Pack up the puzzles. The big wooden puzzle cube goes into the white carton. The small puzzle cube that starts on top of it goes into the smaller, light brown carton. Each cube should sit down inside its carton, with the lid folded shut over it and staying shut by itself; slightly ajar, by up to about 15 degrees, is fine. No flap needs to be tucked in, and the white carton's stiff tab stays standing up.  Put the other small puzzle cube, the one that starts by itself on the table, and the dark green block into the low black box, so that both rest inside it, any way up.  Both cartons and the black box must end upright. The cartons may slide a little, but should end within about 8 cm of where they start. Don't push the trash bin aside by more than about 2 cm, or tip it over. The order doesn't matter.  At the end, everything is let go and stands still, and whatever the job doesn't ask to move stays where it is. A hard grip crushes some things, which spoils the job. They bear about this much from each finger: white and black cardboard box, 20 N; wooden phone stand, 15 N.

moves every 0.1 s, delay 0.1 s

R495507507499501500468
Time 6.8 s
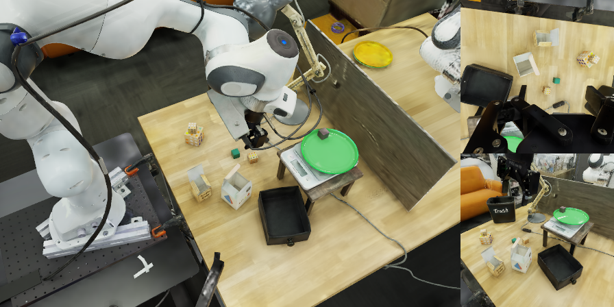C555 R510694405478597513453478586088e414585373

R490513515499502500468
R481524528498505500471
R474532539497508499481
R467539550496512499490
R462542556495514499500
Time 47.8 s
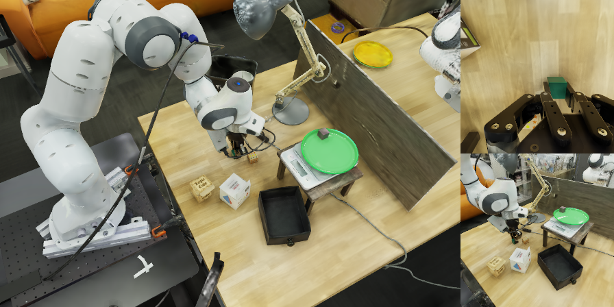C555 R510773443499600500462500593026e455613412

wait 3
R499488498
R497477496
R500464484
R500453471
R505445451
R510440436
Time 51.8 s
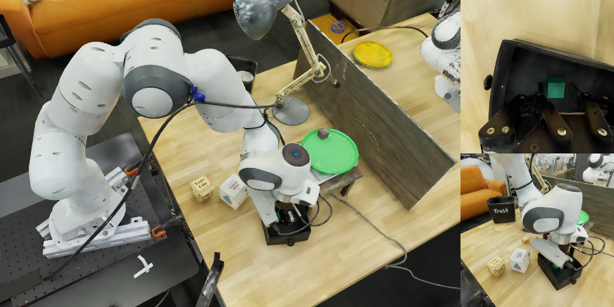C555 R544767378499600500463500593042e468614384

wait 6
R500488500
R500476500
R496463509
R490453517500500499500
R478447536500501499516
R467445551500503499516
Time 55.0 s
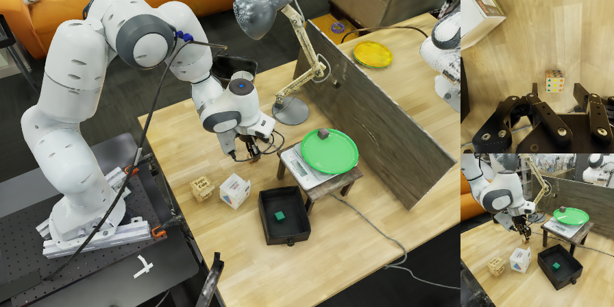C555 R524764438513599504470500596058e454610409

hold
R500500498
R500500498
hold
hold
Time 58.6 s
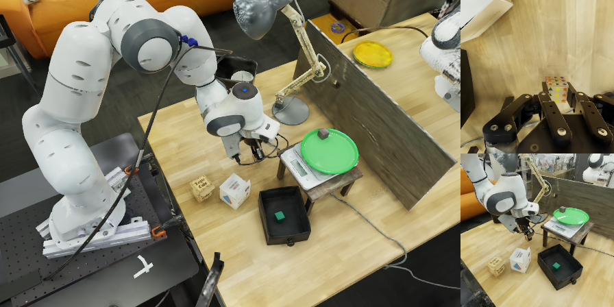C555 R530763433516599504472500596030e456611407

R504447417500498501490
R506457415500498500490
R507467417
R513482425501497500490
R519493432501497500490
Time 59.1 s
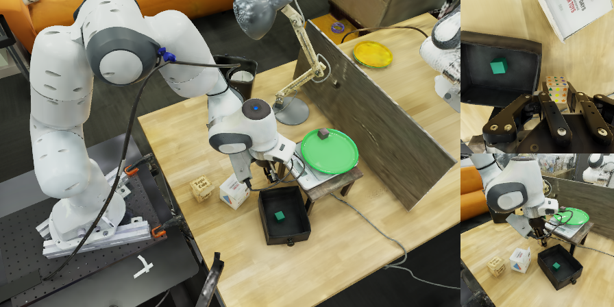C555 R538749398519598504473502596030e454602389

R527508450502497500490
R537519464502498500490
R539529484
R538535497
R527535504
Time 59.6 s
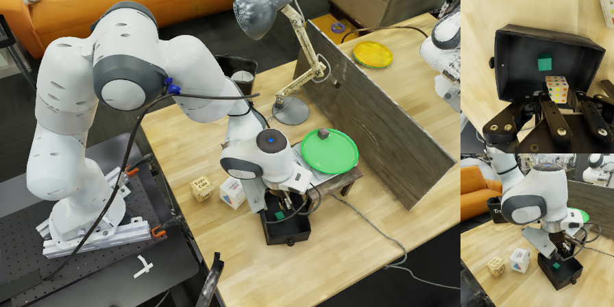C555 R549755383520598505472501596030e461607381

R516532505
R509527503
R505522500
R504512498
R505504498
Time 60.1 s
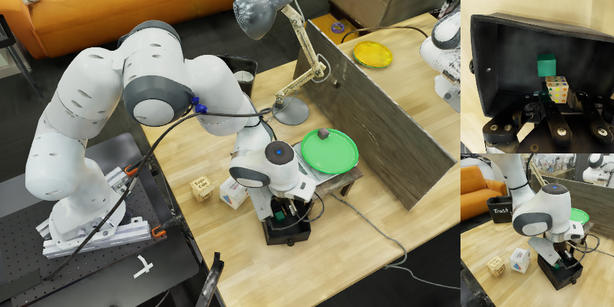C555 R551766384519598505472500596030e469615381

R505498498
R505495499
R505494499
R504494499
R502495499
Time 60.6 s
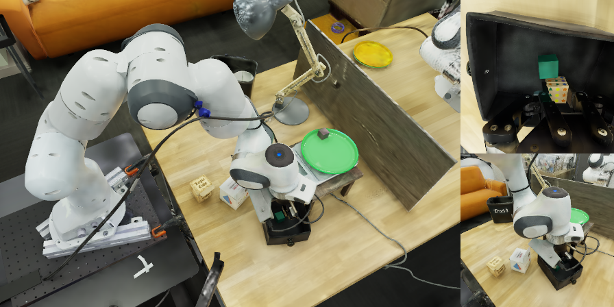C555 R552767384520598505471500596030e471616380

R500496499
R499497500
R499497500
R498497501
R498497501
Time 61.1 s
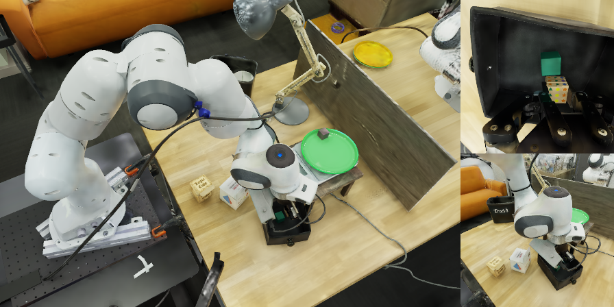C555 R553767384520598506471500596030e471616380

R498498501
R497499500
R497500500
R497500500
R497500500
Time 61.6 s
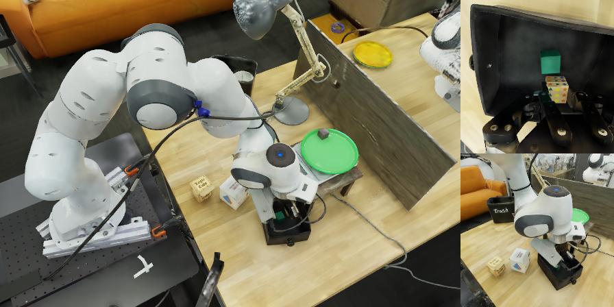C555 R553766384520598506471500596030e470616380

R497500500
R498500499
hold
hold
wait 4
R500500500500500500516
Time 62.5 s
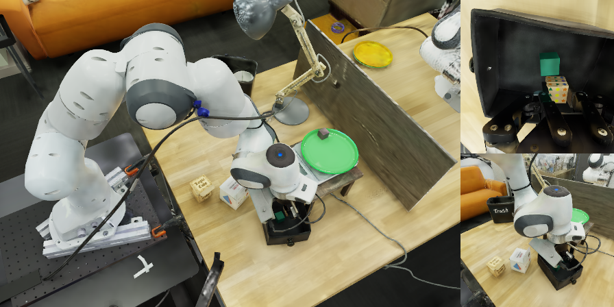C555 R552766384519598506471500596030e470616380

R500500500500500500516
R500500500500500500516
R500500500500500500509
hold
hold
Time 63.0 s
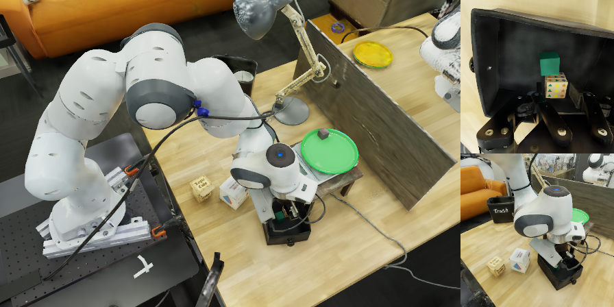C555 R552766384519598506471500596046e469615380

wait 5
R500487500
R500475500
R495457498500500500540
R489444496500500500540
R477435496499500500538
R468432498499500500529
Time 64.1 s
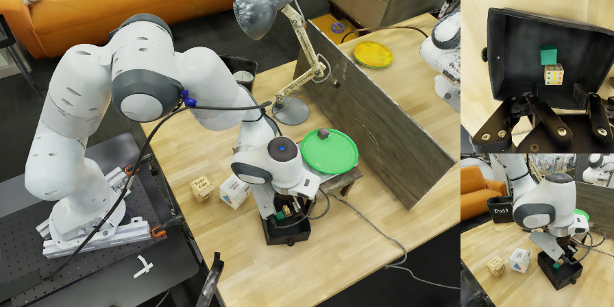C555 R552753383520598507471499596067e462608380

R467440500499500500520
R470449502499500500511
R479468501
R487484500
R494495500
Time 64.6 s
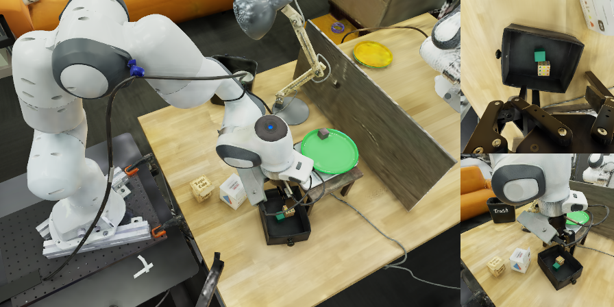C555 R543735383520598508469498595087e447596379

R499501499498502500500
R502502499498502500500
R503500499498502500500
R504500500
R504500500
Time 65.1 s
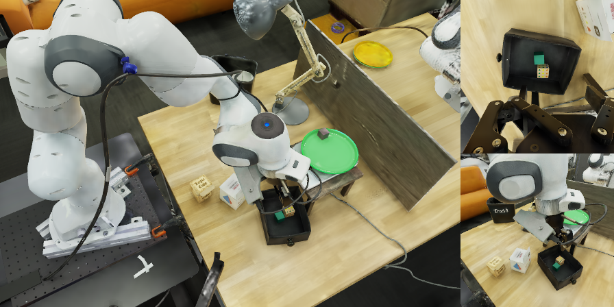C555 R541736383519598507470499595087e445595380

R504500500
R504500500
R504500500
R504501500
R503501500
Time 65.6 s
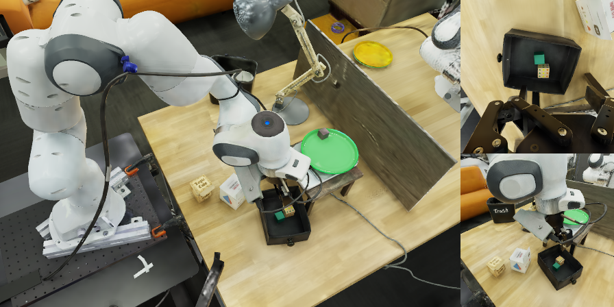C555 R542735383519598506471500596087e445595380

R502501500
R502502500
R501502500
R501502500
hold
hold
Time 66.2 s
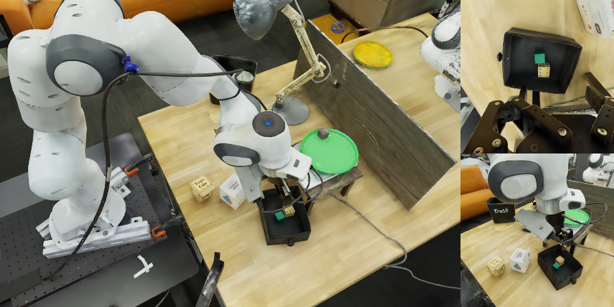C555 R542736383519598506471500596087e445595380

hold
hold
hold
hold
hold
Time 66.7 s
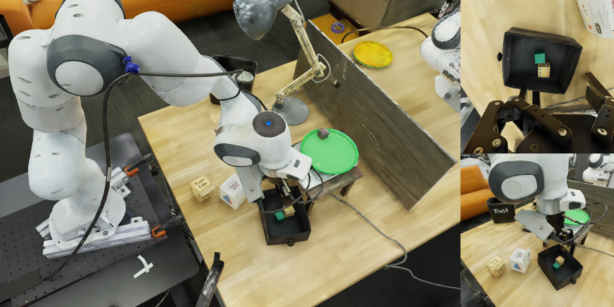C555 R542736383519598506471500596087e445595380

hold
hold
hold
hold
hold
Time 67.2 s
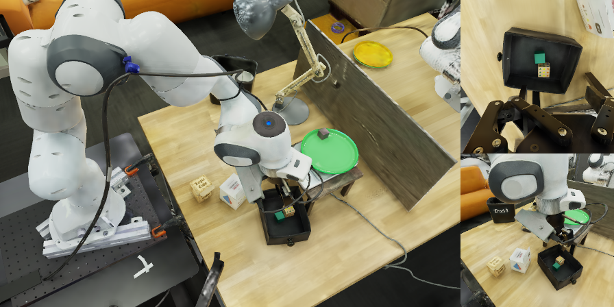C555 R542736383519598506471500596087e445595380

hold
hold
hold
